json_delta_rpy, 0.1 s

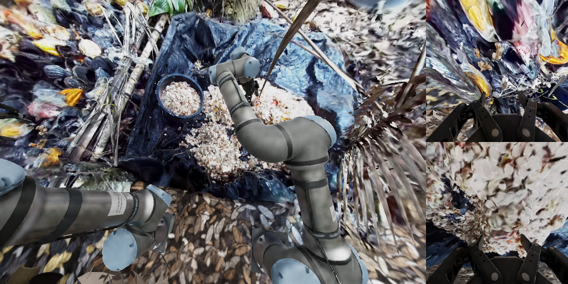R 804 -200 140, -18 -49 -85, 90 -43 5, 88. L 341 749 437, 10 -5 -99, 93 -34 11, 79. Camera 228 -40 803, 36 11 -93, 13 -99 -7

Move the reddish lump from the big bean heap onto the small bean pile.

{"right": {"position": {"x": -0.6, "y": -1.0, "z": -1.4}, "grip": 0.91}}
